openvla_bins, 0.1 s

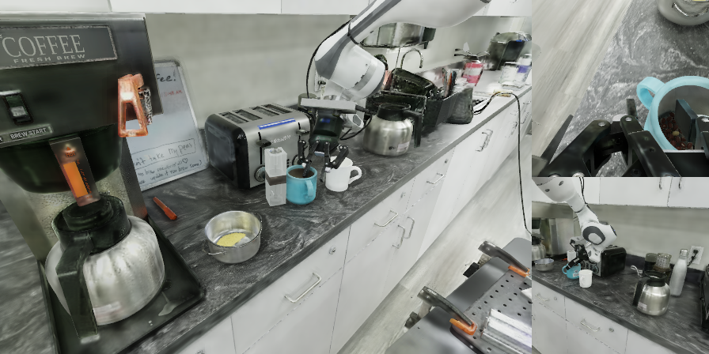R 125 -4 707, -32 92 -24, -88 -19 44, 42. Camera 428, -2 -87 -49

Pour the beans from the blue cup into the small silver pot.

128 128 128 128 127 128 121
